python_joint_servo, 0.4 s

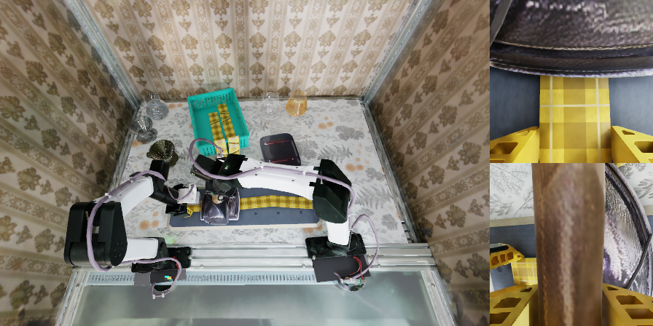R joints 64 111 92 -52 8 72, 204 92 113, 26 24 -93, -11 -95 -28, 37. L joints -8 80 35 -45 28 88, 184 210 20, -4 -48 -88, -100 4 2, 44. Camera -124 1 852, 50 -1 -87, -7 -100 -3
right.servo_j([1.109, 1.932, 1.614, -0.910, 0.136, 1.262])
right.gripper.move(0.037)
left.servo_j([-0.133, 1.391, 0.614, -0.782, 0.492, 1.533])
left.gripper.move(0.044)

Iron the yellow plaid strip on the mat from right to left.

right.servo_j([1.142, 1.969, 1.678, -0.925, 0.088, 1.278])
right.gripper.move(0.000)
left.servo_j([-0.130, 1.390, 0.616, -0.783, 0.508, 1.547])
left.gripper.move(0.000)
